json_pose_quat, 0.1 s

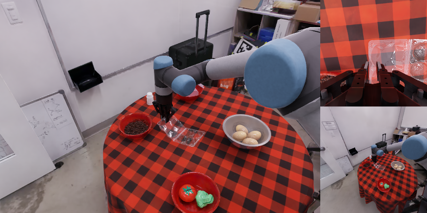R 818 34 74, 0 1 -100, -98 -18 0, 14. Camera 266 503 712, 61 -49 -62, -65 -76 -4
{"arm": {"position": [0.818, 0.034, 0.074], "rotation": [0.001, -0.767, 0.641, 0.003], "gripper": 0.014}}

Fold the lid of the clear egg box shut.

{"arm": {"position": [0.784, 0.028, 0.113], "rotation": [0.154, -0.752, 0.628, -0.127], "gripper": 0.000}}
